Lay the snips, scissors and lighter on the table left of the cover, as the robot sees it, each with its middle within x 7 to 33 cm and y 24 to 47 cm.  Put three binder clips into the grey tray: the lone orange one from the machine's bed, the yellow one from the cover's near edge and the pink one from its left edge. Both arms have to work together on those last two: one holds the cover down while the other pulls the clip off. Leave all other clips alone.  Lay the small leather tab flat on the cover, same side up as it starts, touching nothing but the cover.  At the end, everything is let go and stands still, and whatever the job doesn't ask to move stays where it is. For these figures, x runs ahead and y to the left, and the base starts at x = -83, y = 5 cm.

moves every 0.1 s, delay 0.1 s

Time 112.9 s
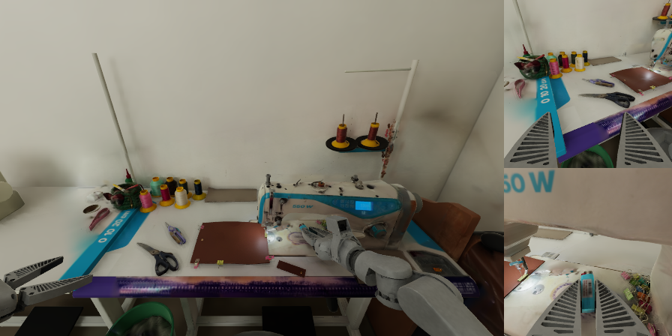C527 R552634395473541587595501530023e588599238 L383616338539550578590498457119e394558199 E500527

R503495495
R502499498
R503501500
R503500500
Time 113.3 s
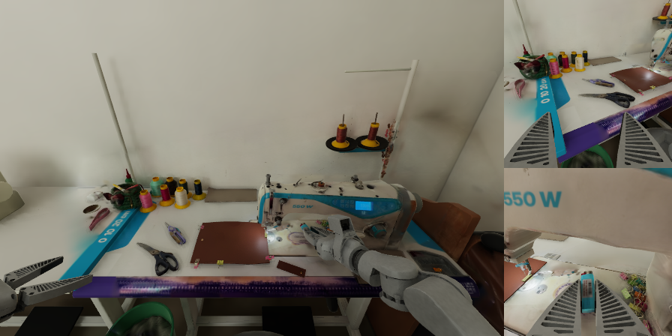C527 R552634394473541587595501530023e589598237 L383616338539550578590498457119e394558199 E500527

R503500500
R502500500
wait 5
R496499496500499500490
R491499492
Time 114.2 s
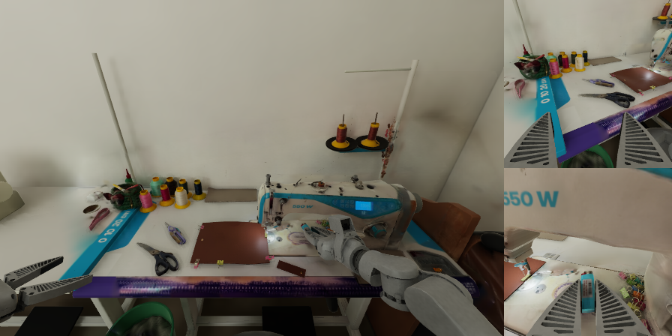C527 R552633393473542587595501530023e589598236 L383616338539550578590498457119e394558199 E500527

R489499489500498500490
R487500488
R487500489499498500490
R487500489500498499490
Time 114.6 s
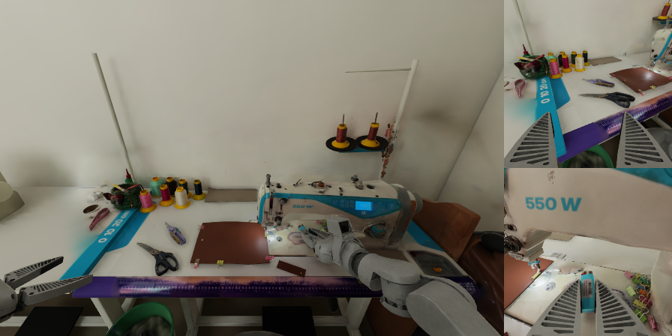C527 R548632389471542586595501532023e589598233 L383616338539550578590498457119e394558199 E500527

R487500489500498500490
R489500490
R489498492500498500490
R486499491
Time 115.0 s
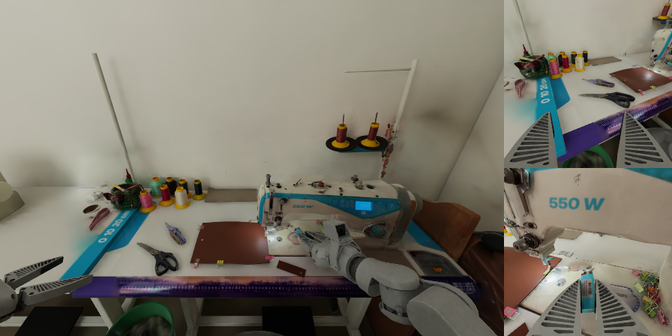C527 R543632385469542585594501534023e589597231 L383616338539550578590498457119e394558199 E500527

R486500490500498499490
R487500490500498499490
R487499491
R487500491500498500490
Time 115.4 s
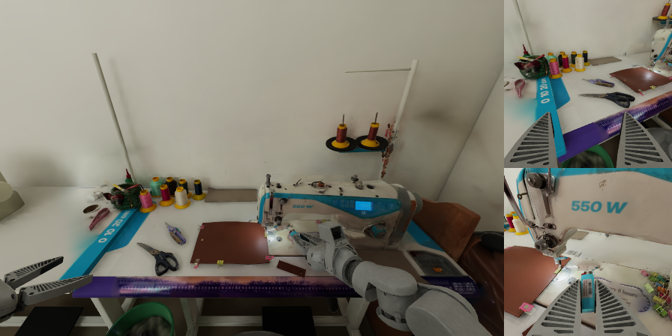C527 R539631382467542585593501536023e589597229 L383616338539550578590498457119e394558199 E500527

R487500491
R488499492500498500490
R487498493501498500490
R486500494500498500490
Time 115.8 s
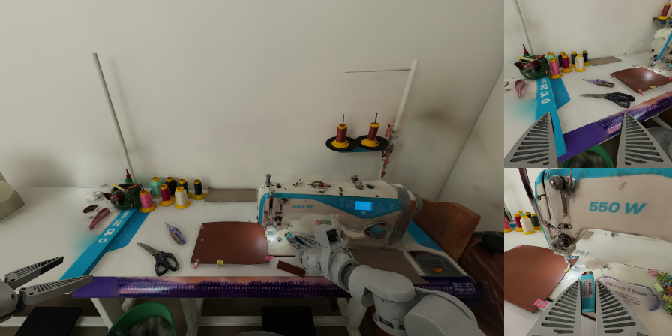C527 R534631379465542584592501538023e589597228 L383616338539550578590498457119e394558199 E500527

R485499494500498500490
R485498495501498500490
R485497495501498500490
R486496496501498500490
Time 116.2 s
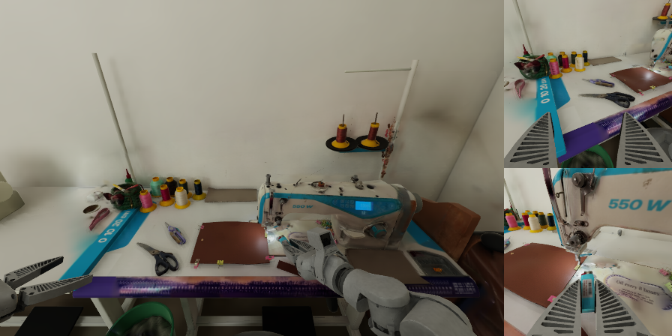C527 R528632376463542582591501541023e588597227 L383616338539550578590498457119e394558199 E500527

R486496496501498500490
R487498496500498499490
R487498497500498499490
R486497499501498500490
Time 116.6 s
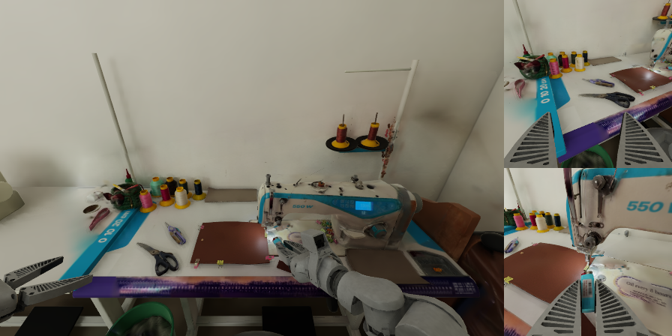C527 R523631374460543581590501543023e588597227 L383616338539550578590498457119e394558199 E500527

R485498499501498500490
R485498500501498500490
R485497500
R485498499501498500490
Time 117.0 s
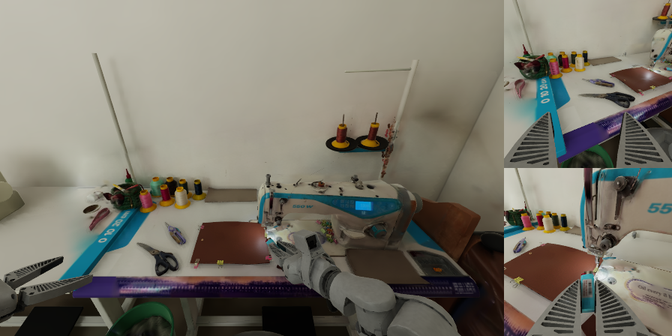C527 R517631373458542580589501546023e587598229 L383616338539550578590498457119e394558199 E500527

R485498499501497500490
R486498499
R486498500500498500490e492504504
R485498501500498500490
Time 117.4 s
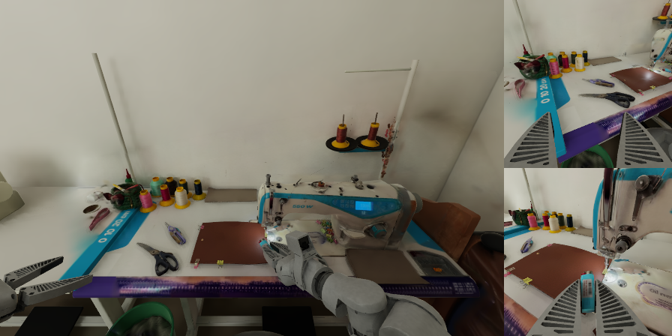C527 R512631372456542579588501548023e585599230 L383616338539550578590498457119e394558199 E500527

R483498501501497500490
R483499501
R484498502501498500490
R485498502500498500490
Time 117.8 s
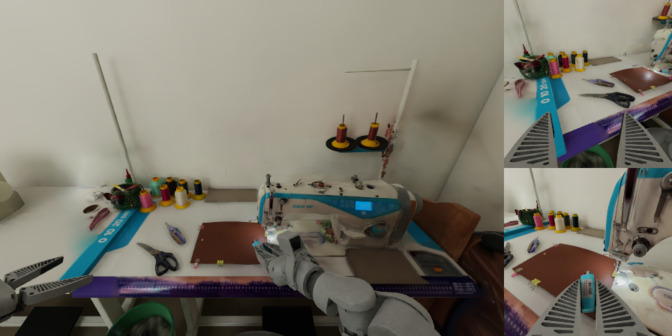C527 R505631372453542578586501551023e583600232 L383616338539550578590498457119e394558199 E500527

R485499502500498500490
R486498502501498500490
R486498502
R485499502501498500490
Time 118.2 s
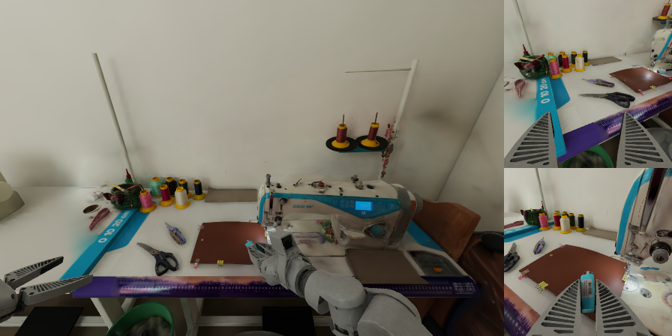C527 R500631372451542577585501553023e581601234 L383616338539550578590498457119e394558199 E500527

R485499502500497500490
R484498502
R483498501501498500490
R484499502501498500490
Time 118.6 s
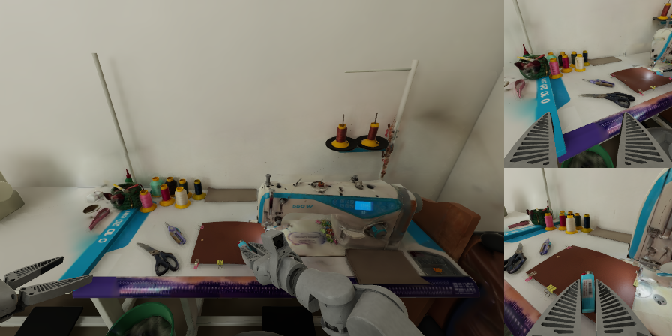C527 R494631372449543575583501556023e579602237 L383616338539550578590498457119e394558199 E500527

R485498503501498500490
R486496503
R486498502501498500490
R485499502500497500490
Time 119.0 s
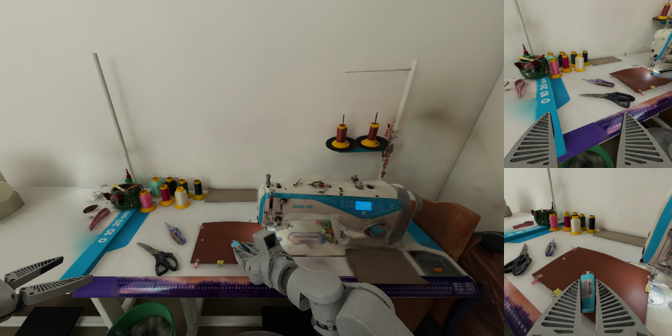C527 R488631372447542574582501558023e577603240 L383616338539550578590498457119e394558199 E500527

R483499502
R482498501501497500490
R484498501
R484498502501498500490
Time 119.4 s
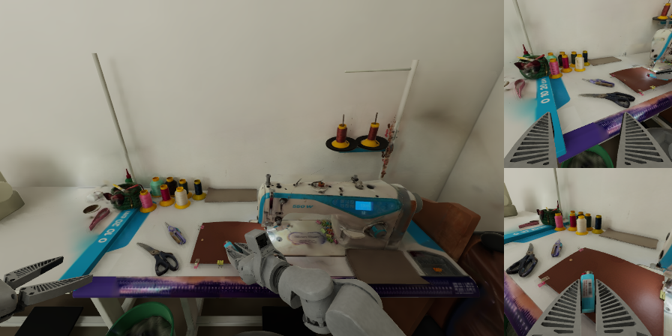C527 R482632372445542572580501561023e575603242 L383616338539550578590498457119e394558199 E500527

R483497502501498500490
R486497503501498500490
R486498502500498500490
R484499501500498500490
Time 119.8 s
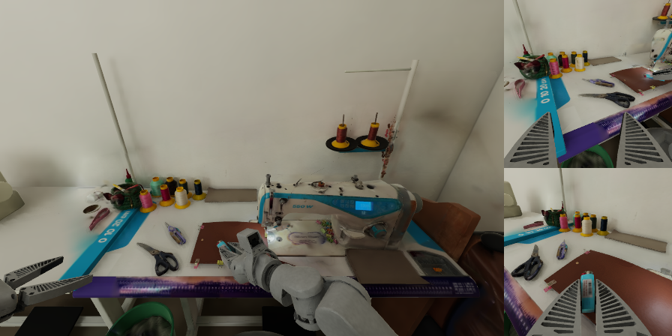C527 R477632372443542571578501562023e572604245 L383616338539550578590498457119e394558199 E500527

R482499501501497500490
R483498501501497500490
R483496502
R482496502501498500490
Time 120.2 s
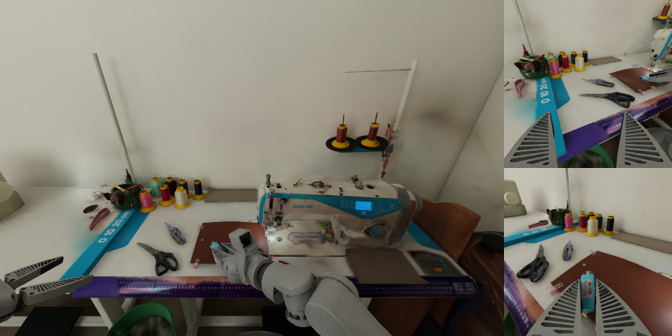C527 R470632372441542569576501565023e570604248 L383616338539550578590498457119e394558199 E500527

R483498502501497500490
R486498502
R485498501501498500490e489501505
R483497501501498500490
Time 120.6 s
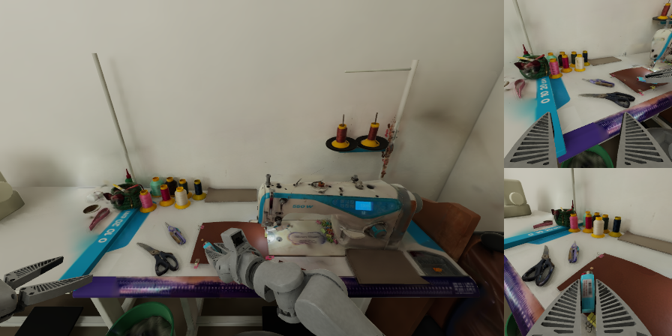C527 R465632372439542567574501567023e567604250 L383616338539550578590498457119e394558199 E500527

R482498500500497500490
R483498501
R483498501501497500490
R482498501
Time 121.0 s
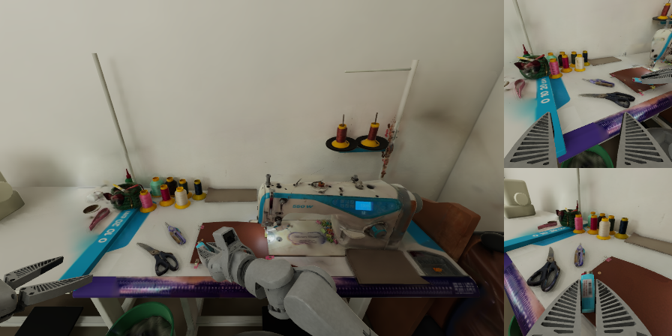C527 R459633372437543565572501569023e563604252 L383616338539550578590498457119e394558199 E500527

R483497502501497500490
R484495502
R484496502501498501490
R482497500501498500490
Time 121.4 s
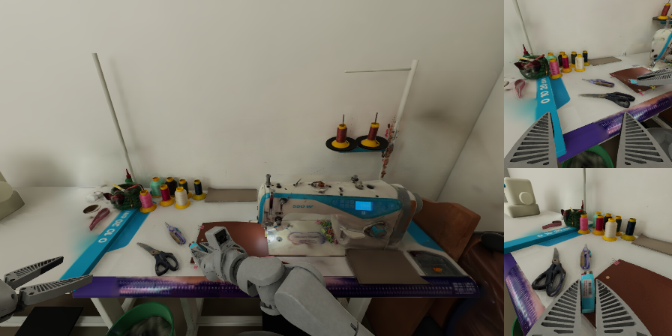C527 R453633372435543563570501571023e561604255 L383616338539550578590498457119e394558199 E500527

R482496501501497500490
R483496501
R483498501501497500490
R482498501
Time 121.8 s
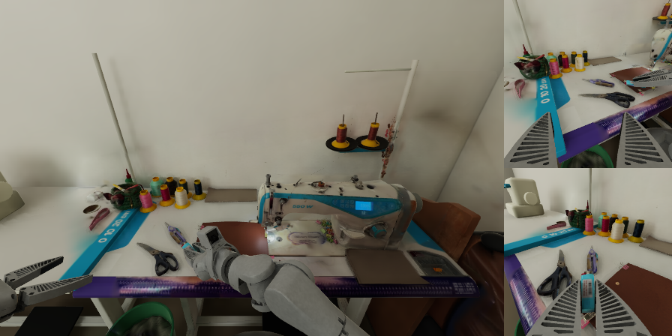C527 R447633372433543561568501573023e558604258 L383616338539550578590498457119e394558199 E500527

R482496502501498501490
R483495501501498501490
R484495501501497500490
R482496501501497500490
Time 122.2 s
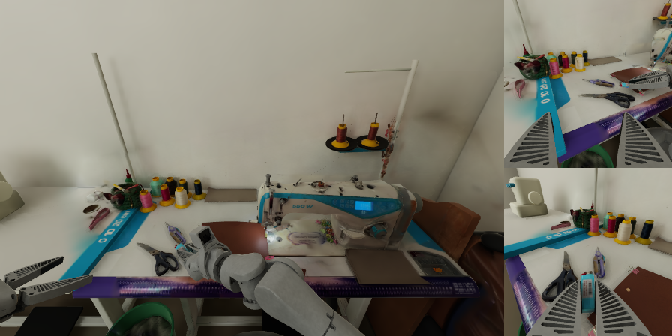C527 R441633372432543559566501575023e555603260 L383616338539550578590498457119e394558199 E500527

R482497501
R482496500501497501490
R482495501501497501490
R482496501501497500490
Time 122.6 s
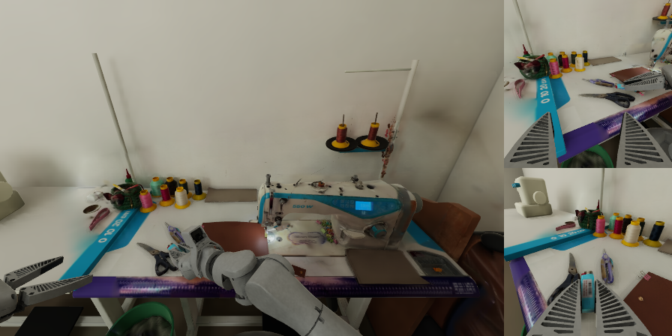C527 R435633372430543557564501577023e551602263 L383616338539550578590498457119e394558199 E500527

R481495500501497500490
R483495501
R483496501501498501490
R482496501501497501490
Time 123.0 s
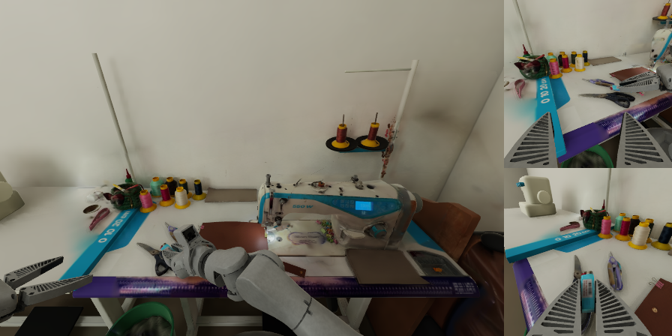C527 R430633372429543555562501579023e548601266 L383616338539550578590498456119e394558199 E500527

R482496501502497501490
R482495501502497500490
R481496500
R481495501501497500490
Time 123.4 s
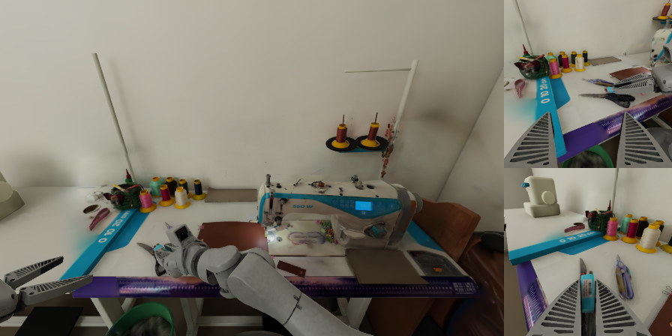C527 R423634372427543553559501580023e545600268 L383616338539550578590498456119e394558199 E500527

R481495500501497501490
R484495501e489496503
R483496499501497501490
R482496499501497500490
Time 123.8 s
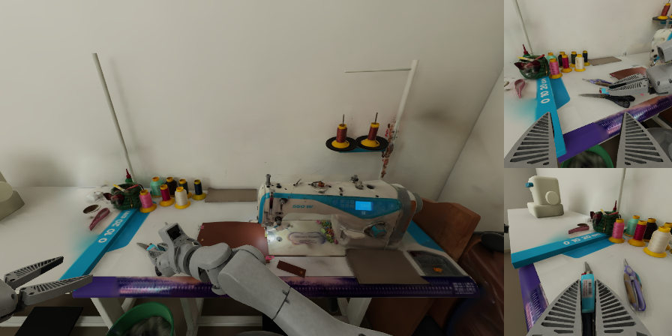C527 R418634372425543551557501582023e541598270 L383616338539550578590498456119e394558199 E500527

R482495501501497500490
R481495500501497501490
R481495500
R481496499501497500490
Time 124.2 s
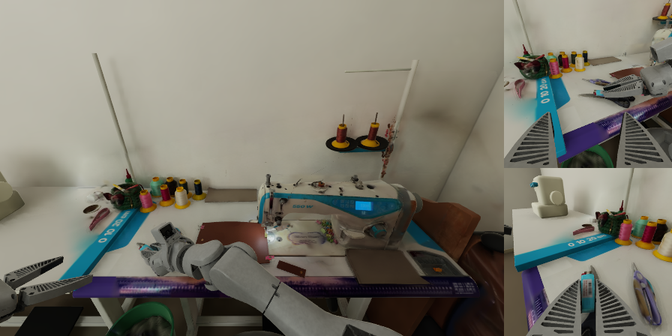C527 R412634372424543549555502584023e538596272 L383616338539550578590498456119e394558199 E500527

R482495500501497500490
R483496501502497501490
R482498500502497501490
R482500500
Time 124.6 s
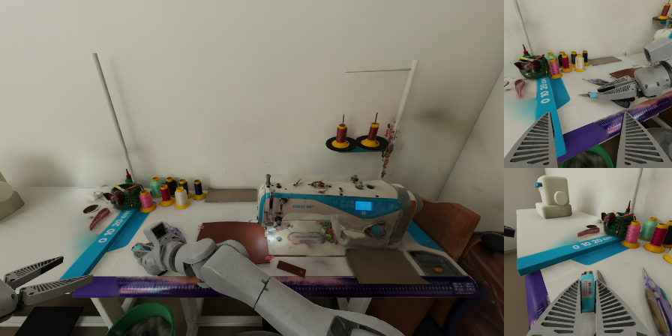C527 R406635372422543547552501585023e534594274 L383616338539550578590498456119e394558199 E500527

R482499500501497500490
R485498499
R490501500
R491505499e499497506
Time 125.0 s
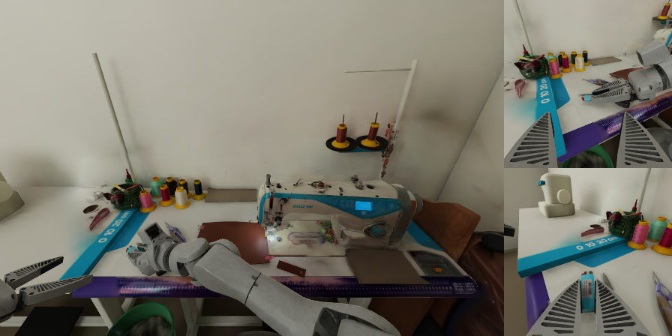C527 R401636372422543545550501586023e531591276 L383616338539550578590498456119e394558199 E500527

R492508499e500497507
R496505503
R498505502
R496504500
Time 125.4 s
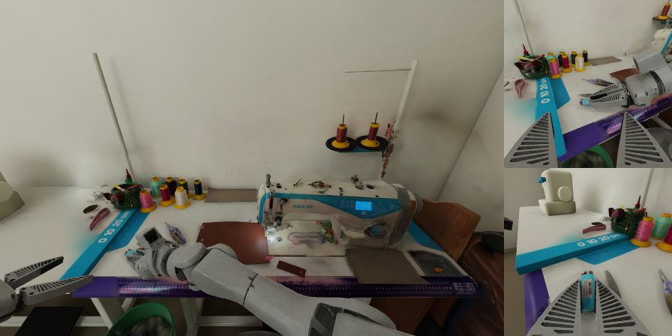C527 R400640372422543545550501586023e530591277 L383616338539550578590498456119e394558199 E500527

R496504499
R496500499
R497498499
R498498498501498500514
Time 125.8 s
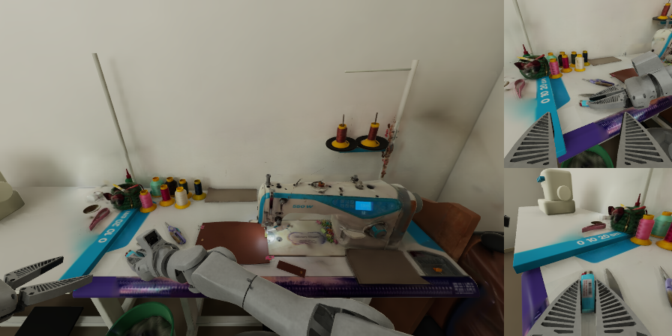C527 R400641373422542545550501586023e530591277 L383616338539550578590498456119e394558199 E500527

R498498498501498500512
R498498499501499500511
R497498499
R498498500
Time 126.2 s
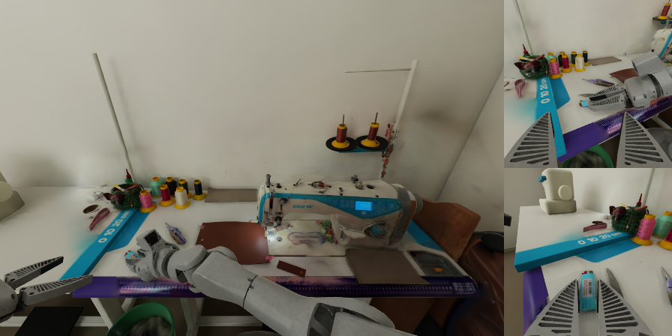C527 R399641372421542544549501587032e530591278 L383616338539550578590498456119e394558199 E500527

hold
hold
R500494500
R500488500
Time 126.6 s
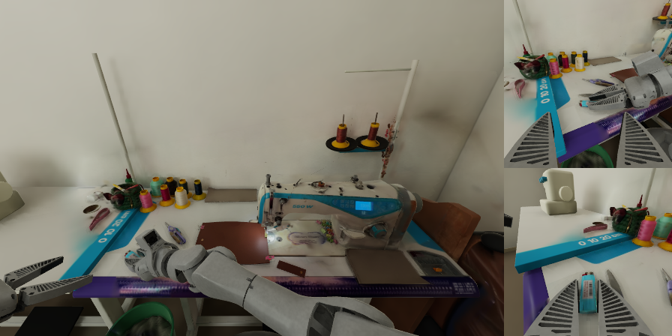C527 R399640372421542544549501587032e530590278 L383616338539550578590498456119e394558199 E500527

R501486501
R503487502e506499508
R503487502e506499509
R503493503
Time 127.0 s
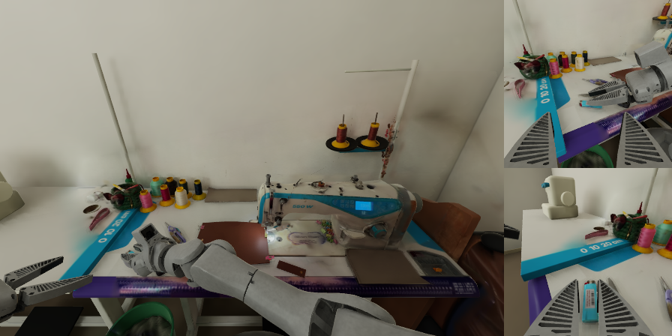C527 R398634372420541544549500587032e531590279 L383616338539550578590498456119e394558199 E500527

R502499502
R502502501
R502502500
R502502500
R502502500
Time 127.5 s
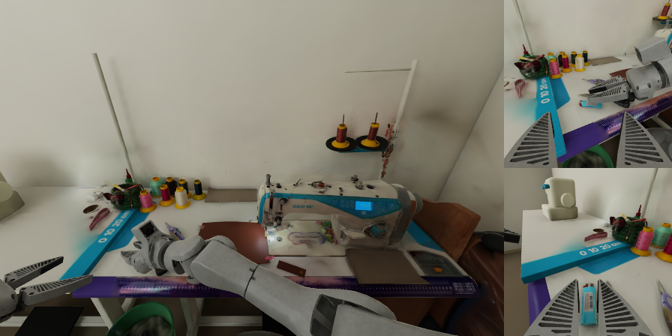C527 R399633372421542544549500587032e532590280 L383616338539550578590498456119e394558199 E500527

R502502501
hold
hold
hold
R505500504499500499510 L505501503500501500460
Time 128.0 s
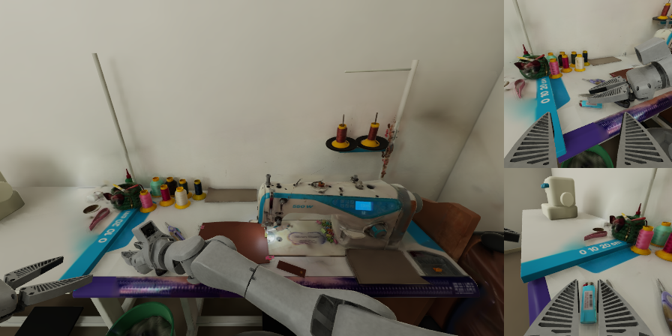C527 R399633372421542544549500587032e532590281 L383616338539550578590498456119e393558199 E500527

R510499507499501499510 L510502505500502500460
R512496508499501499506 L513501507500502501460
R512497507499500498500 L512501507500502501460
R513498507 L512503507500502500460
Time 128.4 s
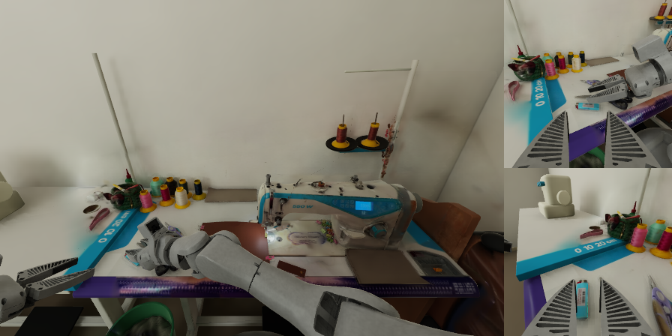C527 R404633375422545545550501587041e534590282 L388616340541550577589498454042e393558200 E500527

R512497507499500499500 L512503507500501500460
R512498508499501498500 L512502507500501501472
R512497508 L512503506500502501492
R507497505 L507502504
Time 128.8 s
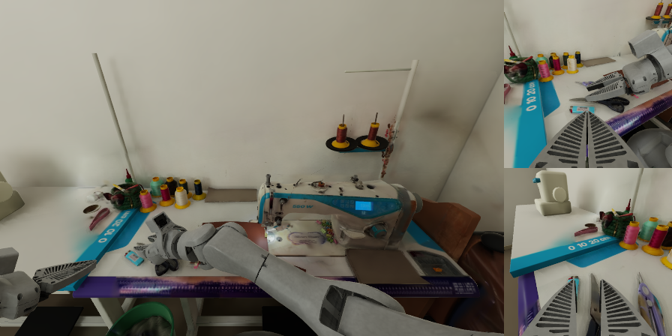C527 R408632378424547545551501586041e536590284 L393617343543550576588498452000e393559201 E500527

R508498505499500499500 L507501505
R509498505 L510502506500501500500
R512497507499500498500 L512503506500502500500
R512498507 L511503507
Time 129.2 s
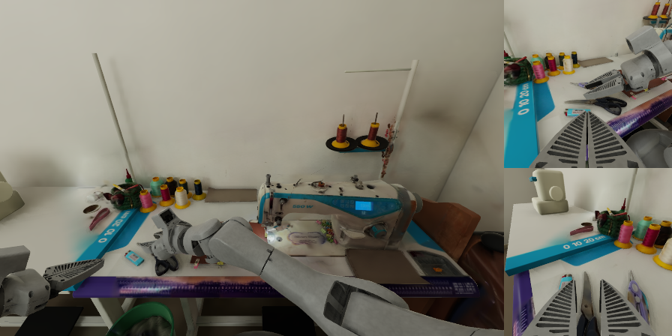C527 R413632381425549545551501586041e538590286 L397618344544549575587498450000e392560202 E500527

R512497508499500499500 L511502508500502501500
R512498508499501498500 L512502507
R512498507 L512502507500502501500
R512497508499500499500 L512503506500502500500
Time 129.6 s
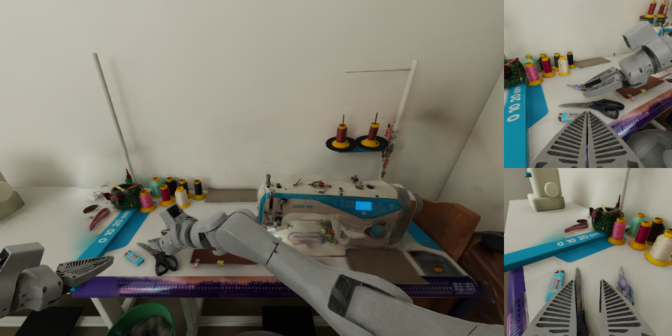C527 R417631384426551545552501585041e540589288 L402619347546549574586498448000e392561204 E500527

R508499505 L506502505
R507498505499500499494 L506501505500501501500
R509499505499500498494 L509502506500502501500
R512498508 L512503507
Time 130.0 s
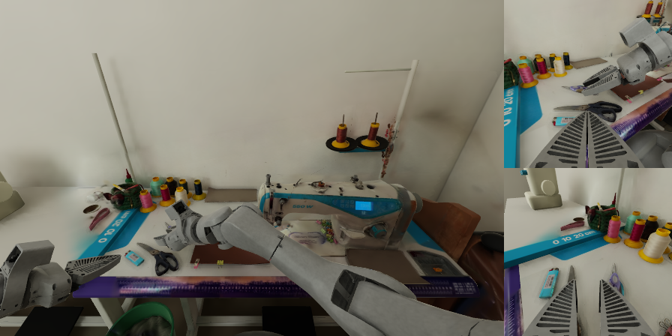C527 R422631386428553544553501585035e541589290 L405619349548549573584498446000e391561206 E500527

R512498507499500499500 L512503507500502500500
R513499508499501498500 L512502507
R512499508 L511502507500502501500
R512498508499500499500 L512502507
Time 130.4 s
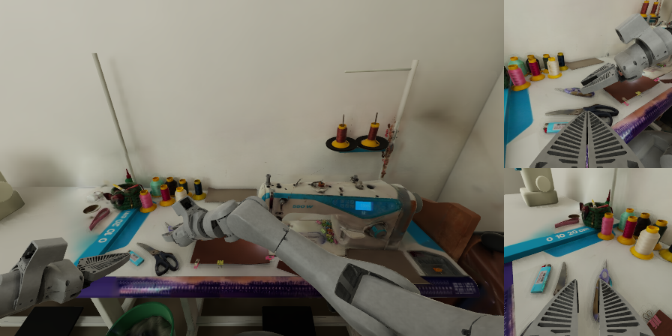C527 R427631389429555545554500584035e543588292 L410620351550549572583498444000e390562208 E500527

R512498507498500498500 L512502507500502501500
R507498505 L507502504
R506499505 L506502505
R510500506499500499500 L509503506500501500500
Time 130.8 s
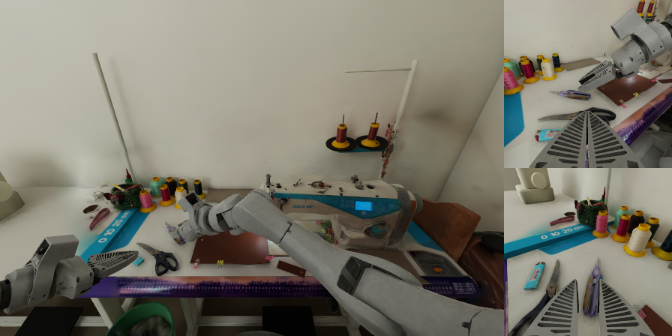C527 R431631392431557544554501584035e545586294 L415621354551549570582498442000e389563211 E500527

R513500508 L512502507
R512500508499501499500 L511502507500502501500
R512500508499501498500 L511502507
R512500507 L511502507500502501500
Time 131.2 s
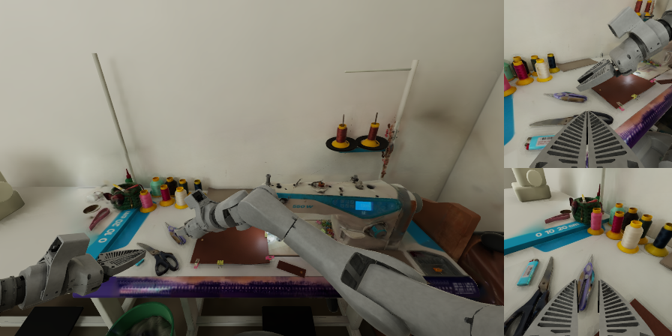C527 R436631395432559544555501583035e546586296 L419621356553549569580498441000e389564213 E500527

R513500508499500498500 L512502507
R513500508 L511502507500502500500
R507499505 L506501505
R508501505499501499500 L506501505
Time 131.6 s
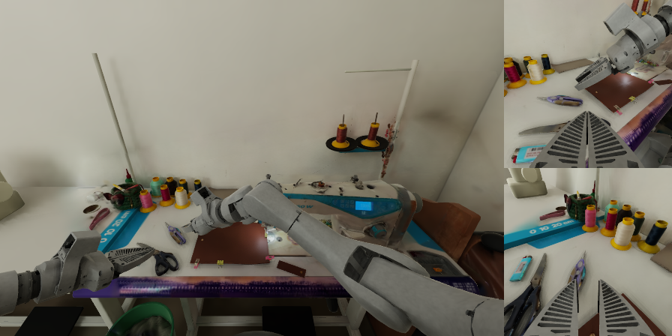C527 R440631398434561544555500583035e548584298 L423622358554549568579498439000e388565215 E500527

R510501506 L511502505500502500500
R512500508498500498500 L512502506
R513501508 L511502507500502501500
R513499509499501498500 L511503507
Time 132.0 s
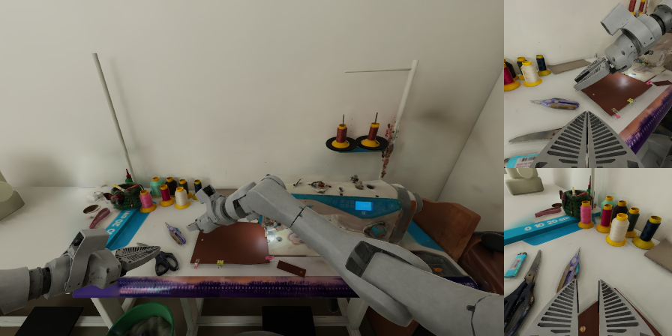C527 R445632400435563543556501583035e549583300 L428623360556549567577497437000e388566218 E500527

R513501508 L511502508501502501500
R512501508499501499500 L511502508
R513501509499500498500 L510501508501502501500
R508500505 L506500505
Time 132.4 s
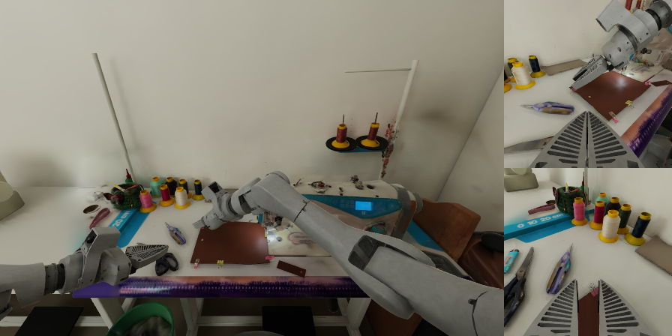C527 R450632404437565543557501582035e550582302 L433624362558549565576498435000e387567221 E500527

R502500502 L506500506
R499501498 L510502507500501500500
R498501498 L512502507500502500500
R498500498 L511502508
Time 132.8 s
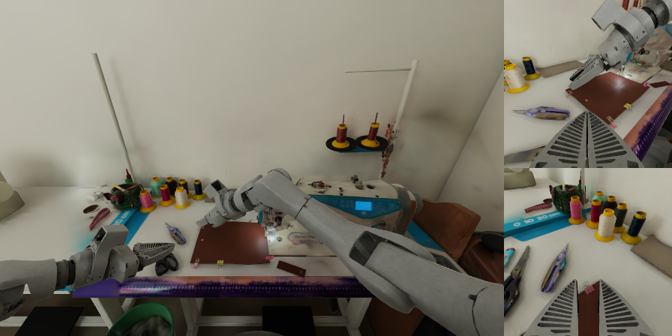C527 R451632405438565543557500582035e551581303 L437624364560548564574498433000e387568224 E500527

R498500498 L511503508500502501500
R499500498 L512502508
L511502508500502501500
L508502507
